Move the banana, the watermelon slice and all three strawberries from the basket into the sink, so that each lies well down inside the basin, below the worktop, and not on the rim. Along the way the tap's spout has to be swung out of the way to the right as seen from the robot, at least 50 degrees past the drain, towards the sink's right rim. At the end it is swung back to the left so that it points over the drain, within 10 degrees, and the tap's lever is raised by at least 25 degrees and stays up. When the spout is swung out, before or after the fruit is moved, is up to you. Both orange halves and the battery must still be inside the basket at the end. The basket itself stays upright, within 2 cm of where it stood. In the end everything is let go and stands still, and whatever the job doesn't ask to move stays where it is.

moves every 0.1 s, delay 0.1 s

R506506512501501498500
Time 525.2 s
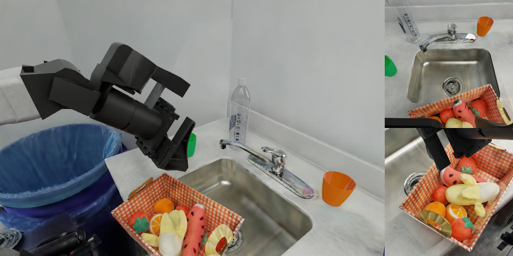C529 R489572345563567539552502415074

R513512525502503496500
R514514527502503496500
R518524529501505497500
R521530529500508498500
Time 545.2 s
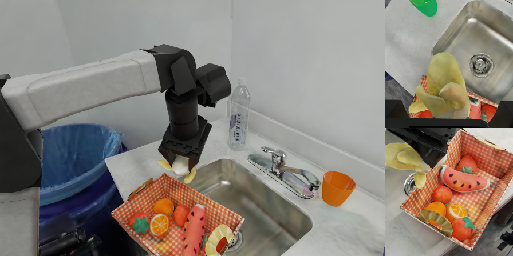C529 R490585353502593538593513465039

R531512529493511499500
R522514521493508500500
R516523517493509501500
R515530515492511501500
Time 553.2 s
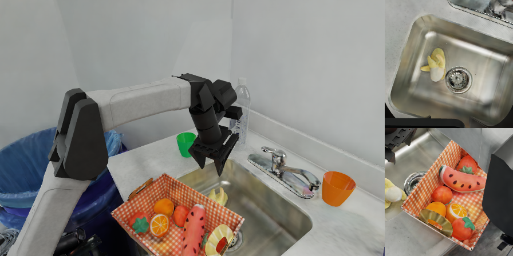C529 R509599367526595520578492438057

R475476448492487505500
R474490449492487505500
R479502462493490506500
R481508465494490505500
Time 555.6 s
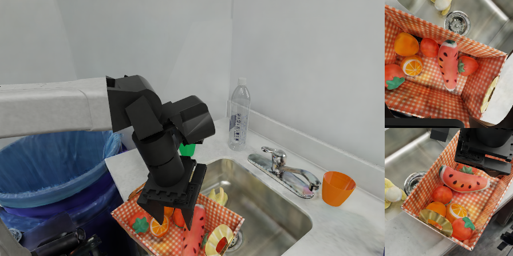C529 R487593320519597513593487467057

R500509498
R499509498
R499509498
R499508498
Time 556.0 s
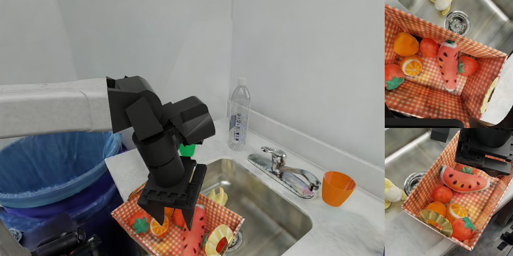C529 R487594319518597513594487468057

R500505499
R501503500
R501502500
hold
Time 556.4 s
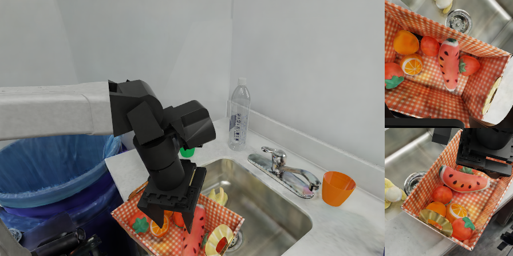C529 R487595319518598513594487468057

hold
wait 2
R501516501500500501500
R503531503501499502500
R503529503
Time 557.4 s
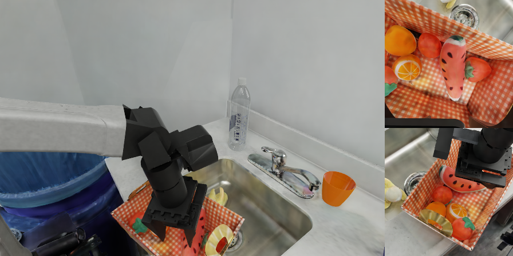C529 R487610319514598513595491469057

R513532509
R514525509501500496500
R511515508501500497500
R510513508
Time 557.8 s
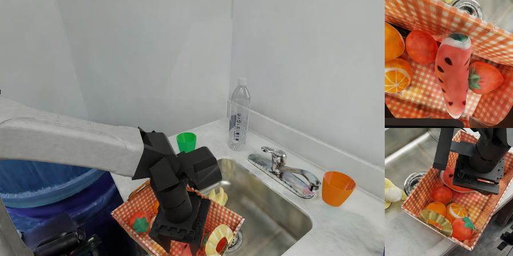C529 R490619320514598514594490469057

R507513507
R504514506
R502514506
R503512506
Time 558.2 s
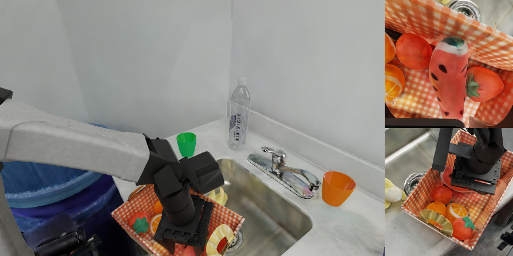C529 R491622321516598514594489469057

R503511506
R502510506
R503508504500501500494
R504505503500501500494
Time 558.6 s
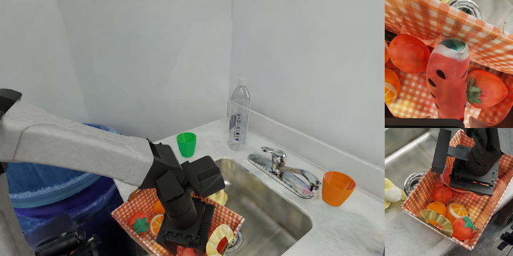C529 R492624322516598514594489469053

R504503503500501500488
R503502503500501500488
R502501503500500500488
R502501503500500500488
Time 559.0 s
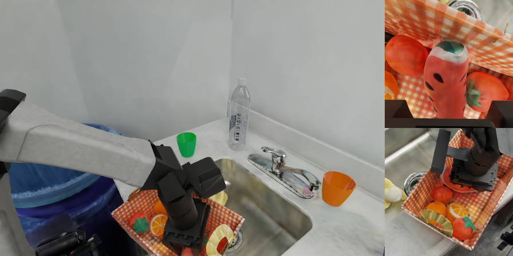C529 R492625322516598514594489469036

R502501503500500500488
R501501503500500500488
R502501503500501500494
R502500502500501500488
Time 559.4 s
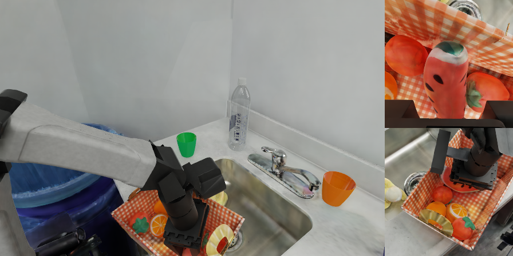C529 R492625322516598514594489469026

R502499502500501500494
R502498502500500500494
R502498502500500499494
R502498502500500499504
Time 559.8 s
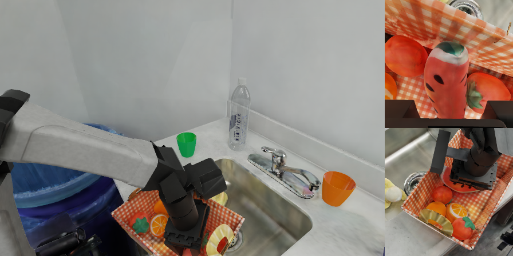C529 R492626322516598514594490469026

R501498501
R501498501
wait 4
R497488499
R493476499
R488460498
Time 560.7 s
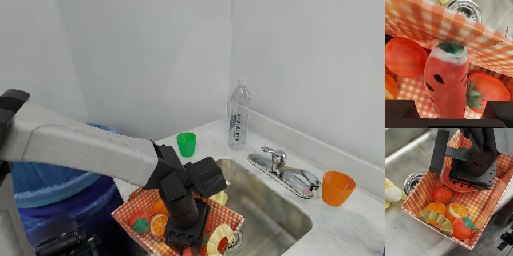C529 R492625322515598514594490469026

R484447498
R491435502500496499500
R496432505498492500500
R509441514497488502500
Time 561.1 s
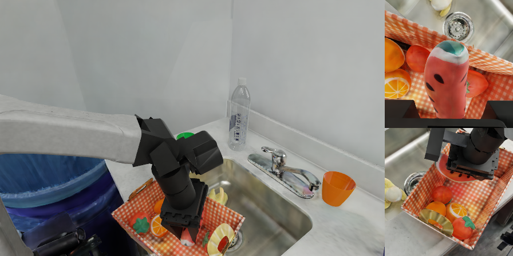C529 R494605325522596517594484471026

R516453521495486503500
R518478522493486506500
R516497520492488507500
R514504516491489507500
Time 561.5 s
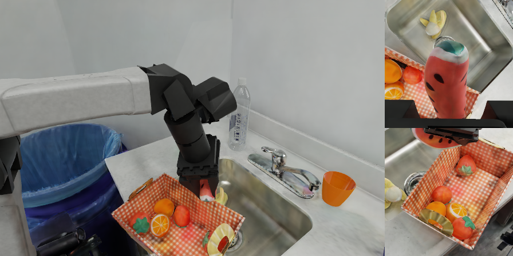C529 R505590337524595520596479483026

R507504507492492506500
R512506508493492503500
R516509509493491501500
R525513514493490500500
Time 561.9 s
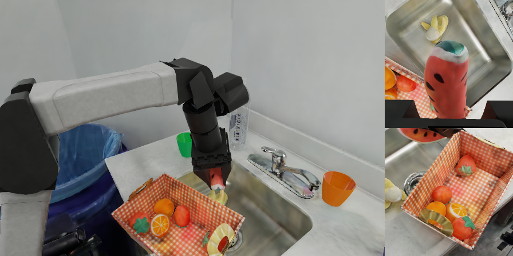C529 R512590343522596519597479491026

R520514510493491500500
R519520508493491500500
R520523506492490499500
R527526510492488497500
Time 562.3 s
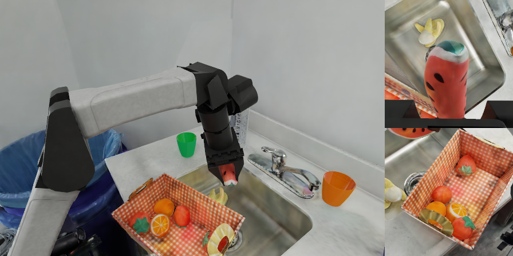C529 R519595348523596517597477500026

R523522508493490497500
R523526507494489497500
R525528506494488495500
R531532507494487494500
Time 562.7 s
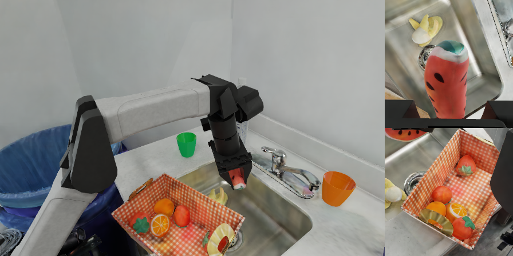C529 R526602352523596515596475511026

R526527505494489495500
R524533501493488496500
R523536498493486495500
R525540496493485494500
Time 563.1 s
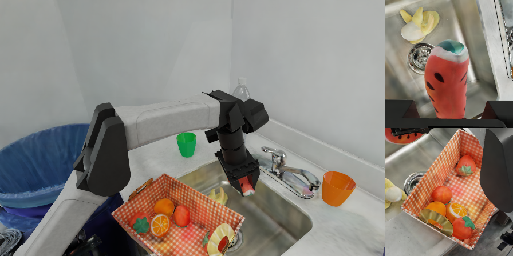C529 R532610354526596514594472520026

R519537494493488497500
R516541489492487498500
R515543482491487498500
R514549476490486499500
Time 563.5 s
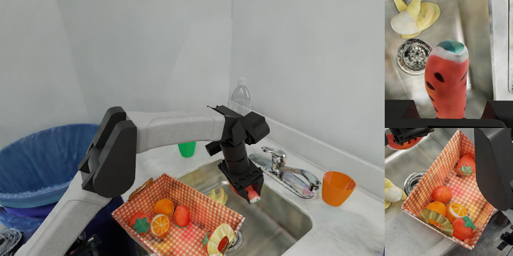C529 R537621355528595514588469535026

R512539477491489499500
R513538476489488500500
R512540474487488501500
R510544472485487502500
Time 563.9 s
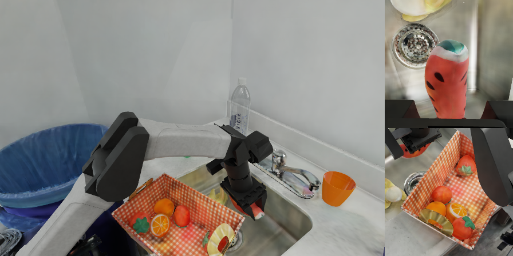C529 R540631350528596510583471547026

R508551467481488505500
R506551465479489507500
R505541470481491506500
R505532474483492506500
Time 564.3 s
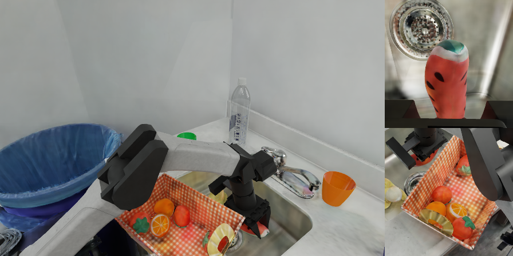C529 R543646344523597498579483559026

R504522477484493505500
R505519479486495505500
R501519479487496505500
R496521480489497506500
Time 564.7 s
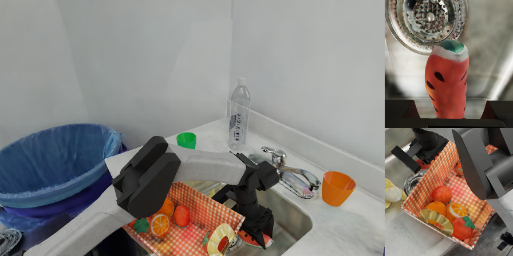C529 R546650342523597489576489564026

R493520480491498506500
R494518482493499505500
R496517484494499505500
R497517485494499504500
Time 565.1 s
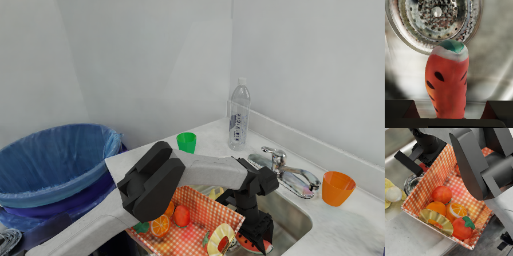C529 R545654340521597486575494566026

R497518485494499504500
R496517485494499504500
R497513486495499504523
R498509487496499503523
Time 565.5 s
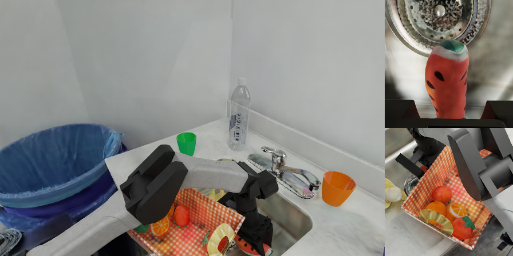C529 R545657340520597484575496566032

R498507487496499503516
R497506487496500503500
R497507487496500503500
R497507488497500503500
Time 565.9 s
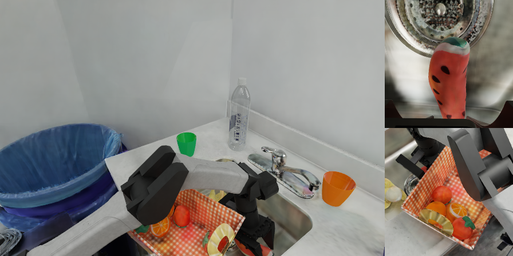C529 R545657339520596483574496567048

R496507491497500503500
R496505495
R497503499
R498500502
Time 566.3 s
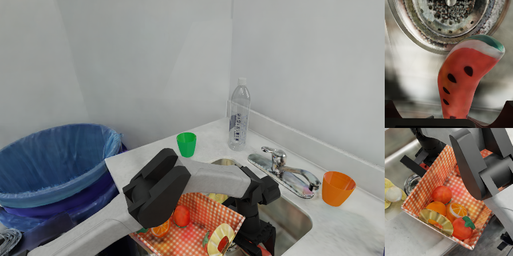C529 R544659336517596480575501567048

R500499503
R501498503
R501498503
R501498502
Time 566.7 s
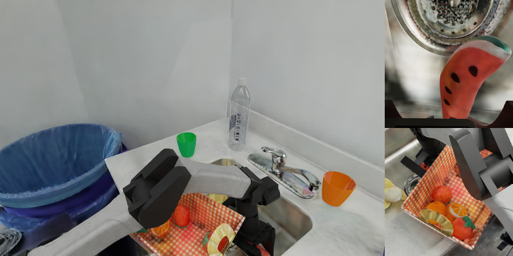C529 R544659336517596480575501567048

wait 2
R503483505504501498500
R505466510508501496500
R509448519514502493500
R513430527521503490500
R515415533525503487519
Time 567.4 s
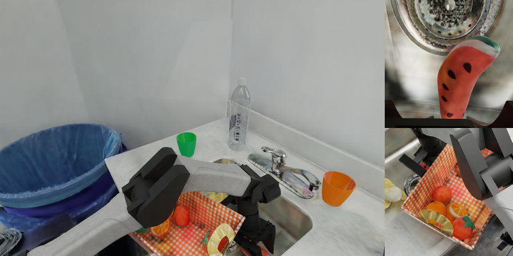C529 R546653339519597486575495566048

R511432526520503489519
R509437527520503490510
R503441525519503492500
R498436526519502493500
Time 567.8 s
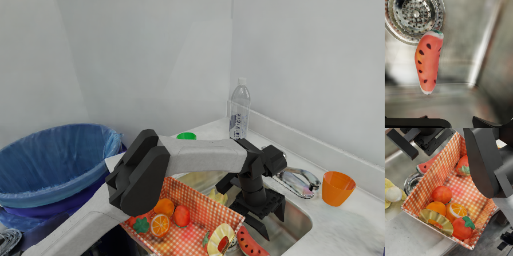C529 R550635346529596502575476562067

R494421524517503491500
R494431519513502492500
R489427518511502493500
R481429513509502495500
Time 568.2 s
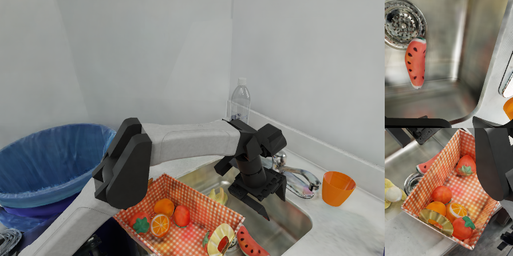C529 R550620350536593512574464557067

R473426508508503496500
R461423499507503497500
R468438497506503497500
R462443491506503498500
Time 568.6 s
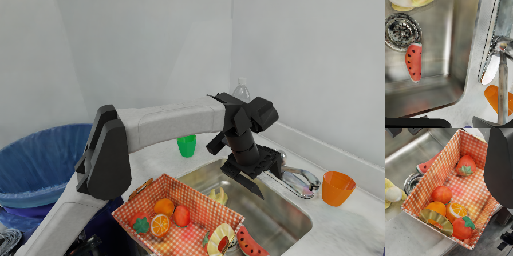C529 R543599353541590517573457554067

R460463485504503501500
R453477480503503504500
R452480479504503503500
R466482487504502501500
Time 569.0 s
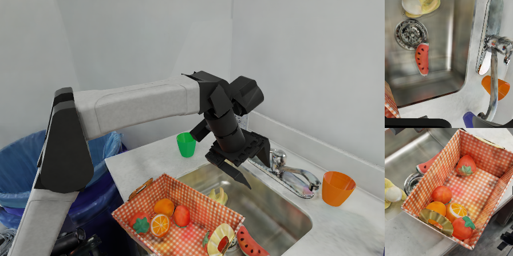C529 R531591347539590516575458551067

R468482487505502499500
R469484485506502499500
R460489479506502500500
R471487486506502499500
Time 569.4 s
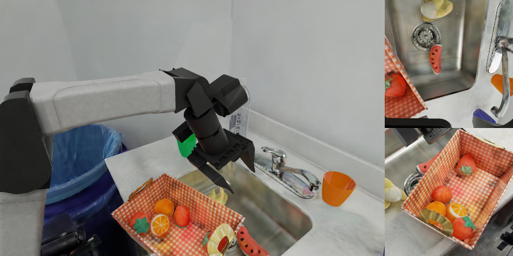C529 R520590342537592516577460551067

R473487485506502497500
R473491482507502497500
R464498475506502498500
R474495482505502498500
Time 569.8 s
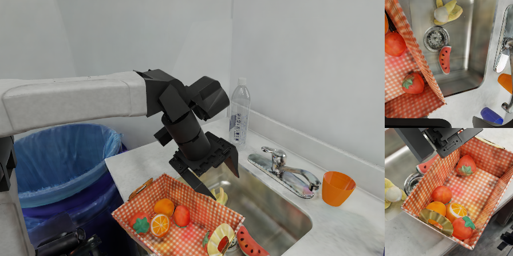C529 R510589335536591518577460549067

R479496483506501495500
R481502484506501494500
R476511478505501496500
R481506482505500496500
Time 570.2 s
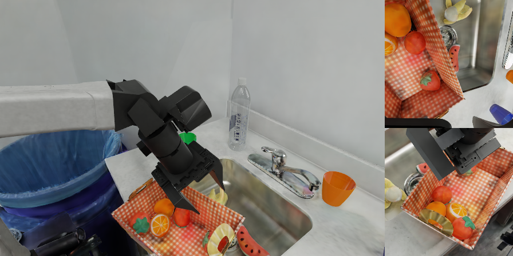C529 R502592328537591518578458546067

R491503488506499493500
R497502491506499493500
R498504492505498493500
R499503493504498494500
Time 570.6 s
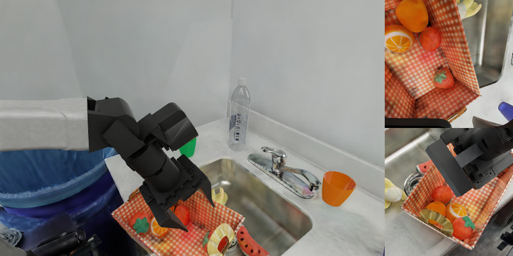C529 R498595324539590520578456545067

R499502495504498494500
R499500496504498495500
R499499496504499495500
R499499496504499495500
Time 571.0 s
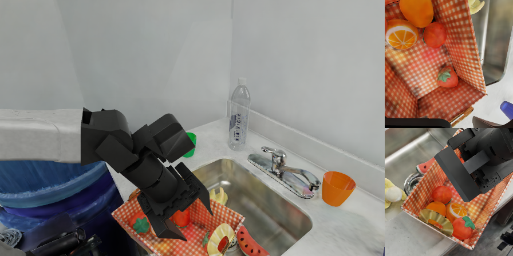C529 R498598321541589521577454545067

R498500496504499495500
R498499497503499496500
R499497499503499496500
R499496501503499496500
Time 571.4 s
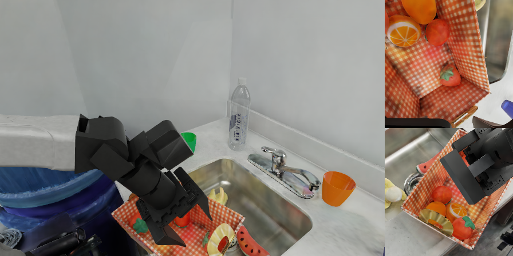C529 R497599320542588522576453544067

R499496501503499496500
R498496501503499497500
R498496501503499497500
R499496501502499497500
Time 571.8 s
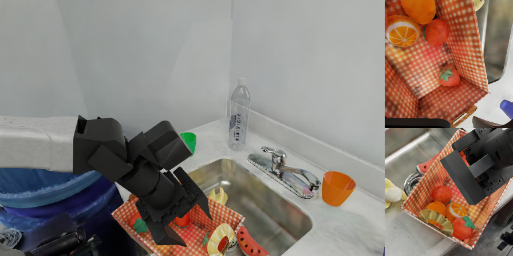C529 R497599320543587523575451544067

R500498500
hold
hold
hold
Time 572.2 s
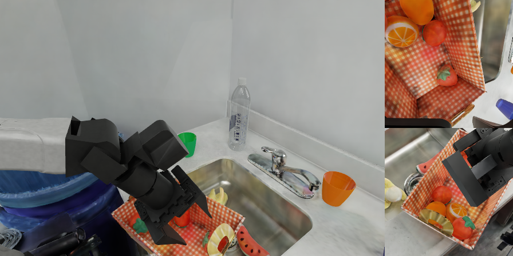C529 R497598320545586524574449544067

hold
R501515505
R503529511
R503528510
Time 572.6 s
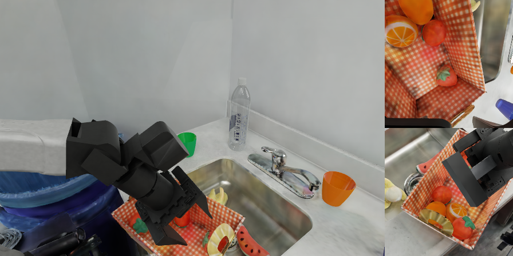C529 R498600320545586525574449544067

R509531512
R518531513500501500500
R517525511
R516526510
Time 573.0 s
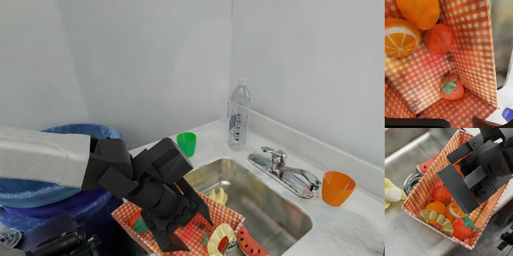C529 R500611324543587525574451545067

R515524510
R513519509
R511521508
R511520507
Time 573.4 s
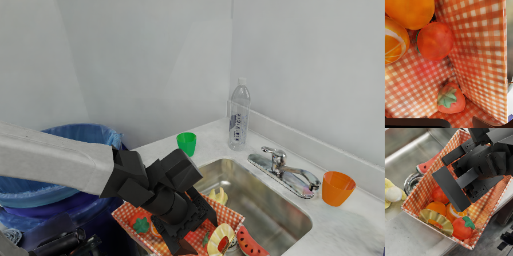C529 R503617326543586526574450545067

R509517506
R508517505
R506516504
R506515504
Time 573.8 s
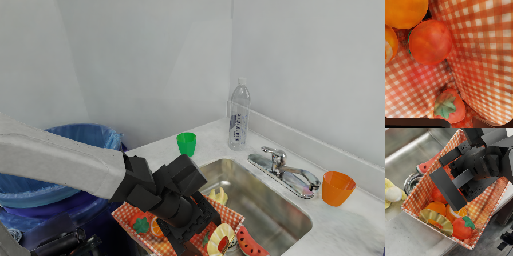C529 R506620327544586526573449545067

R504514503
R503513503
R503514503
R503515503
